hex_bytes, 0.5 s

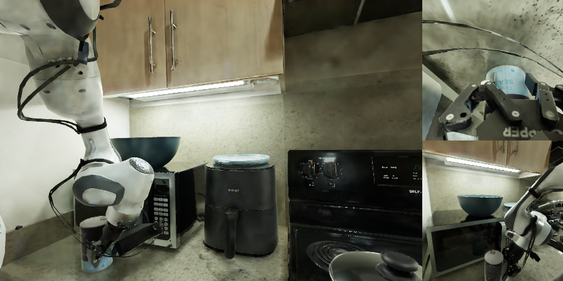R -332 358 621, -44 86 27, -51 0 -86, 57. Camera 391, 0 1 100, 100 2 0

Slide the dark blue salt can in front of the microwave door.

7848248477FF7FB8095CC
